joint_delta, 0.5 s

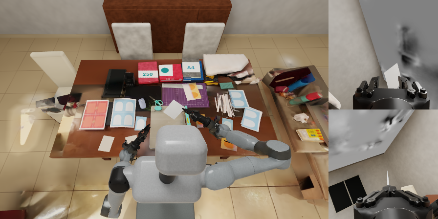R joints 50 13 -121 110 114 33 -52, 441 -117 423, 42 87 25, 86 -30 -41, 2. L joints 84 -72 -30 -98 -67 3 63, 367 118 298, 59 -59 55, -76 -17 63, 46. Camera -114 13 1398, 49 0 -87, 0 -100 0

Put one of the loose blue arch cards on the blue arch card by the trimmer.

R406617550455617490414498 L436501560558464494546498
